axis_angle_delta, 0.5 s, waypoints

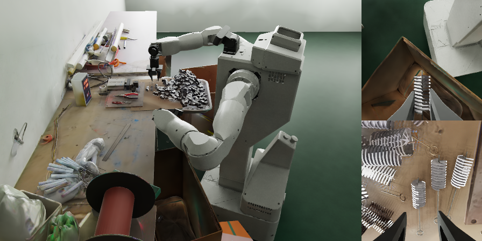R 627 -210 62, 0 0 -100, 93 36 0, 36. L 297 237 18, -12 -56 -82, -98 22 -1, 17. Camera -223 1478 1021, 30 -77 -56, -93 -37 0

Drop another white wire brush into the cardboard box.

right position: -0.1 -0.8 -2.4; rotation: 0.04 -0.06 1.00 1.0; gripper: 3.5
left position: 0.5 -0.4 0.6; rotation: -0.77 -0.03 0.64 0.7; gripper: 3.8
